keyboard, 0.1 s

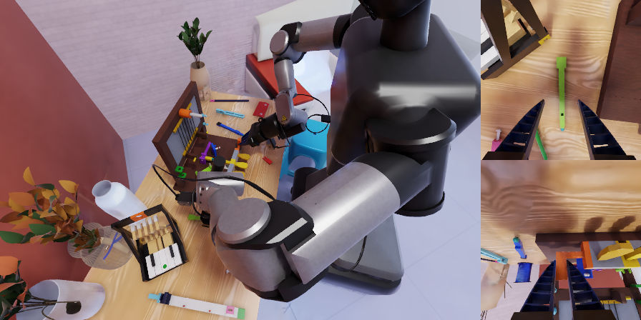R -5 727 601, -65 74 17, -24 0 -97, 18. L -127 737 250, -25 97 3, 12 0 99, 59. Camera 796, -1 83 56, 100 1 0

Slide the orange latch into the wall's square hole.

R> s2 x2
